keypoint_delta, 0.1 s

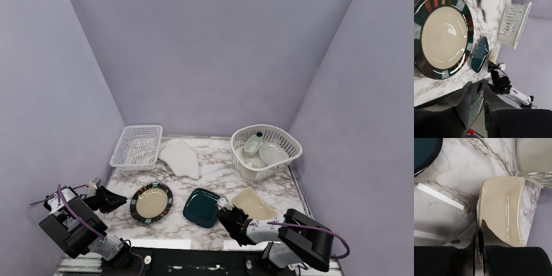R 188 873 346, 14 54 83, 61 -70 36, 5. L -362 735 337, 64 46 61, 33 -89 32, 19. Camera 902, 1 71 71, 100 -2 0

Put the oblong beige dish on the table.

R507514496521490504513496498 L500500500498504499501496502
